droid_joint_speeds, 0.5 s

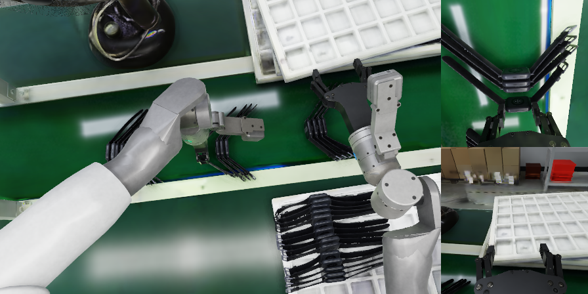R joints 0 9 1 -102 8 27 6, 573 -242 219, 97 11 -23, 12 -99 1, 72. L joints -77 3 108 -47 -24 41 -60, 499 38 49, 0 0 -100, -100 3 0, 42. Camera 295 -39 863, 24 5 -97, -11 -99 -8

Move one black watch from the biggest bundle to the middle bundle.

[0.00, 0.00, 0.00, 0.00, 0.00, 0.00, 0.00, 0.00, 0.02, -0.09, 0.01, 0.09, 0.00, -0.02, -0.01, 0.49]
